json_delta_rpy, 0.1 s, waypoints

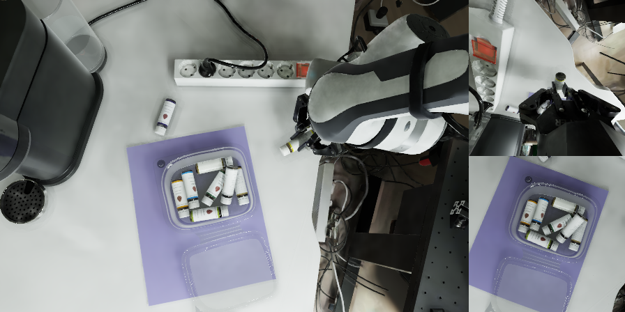R 465 -161 40, 25 30 -92, -72 69 2, 23. Camera 537 54 798, 6 -19 -98, -95 -31 0

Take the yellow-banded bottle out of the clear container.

{"arm": {"position": {"x": 17.8, "y": -3.9, "z": -2.0}, "rotation": {"roll": -0.2, "pitch": -1.6, "yaw": -0.7}, "grip": 0.00}}
